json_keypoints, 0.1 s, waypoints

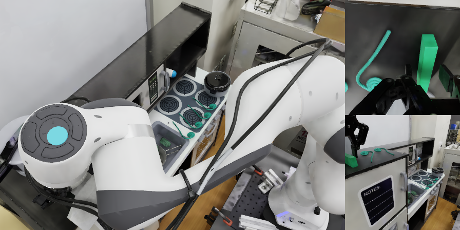R 537 444 395, 36 0 -93, 1 100 0, 44. Camera 215 506 964, 31 -50 -81, -85 -53 0
{"arm": {"points": [493.9, 443.9, 507.4, 537.0, 411.8, 395.5, 537.5, 475.3, 395.5]}}

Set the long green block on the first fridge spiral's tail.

{"arm": {"points": [493.7, 443.6, 507.1, 536.0, 431.4, 394.9, 536.4, 454.9, 394.9]}}
